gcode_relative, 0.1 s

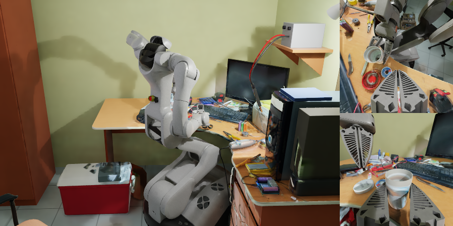R 151 121 52, 55 76 -34, 81 -59 0, 78. L 73 215 118, -15 -37 -92, -97 25 6, 3. Base. Camera -1291 -1383 848, 58 74 -34, 78 -62 0

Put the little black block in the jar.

T1 G91 G1 X0.0 Y0.0 Z0.0 A0.0 B0.0 C0.0 S37.6
T2 G91 G1 X8.2 Y-10.2 Z5.7 A1.3 B-0.7 C2.3 S0.0
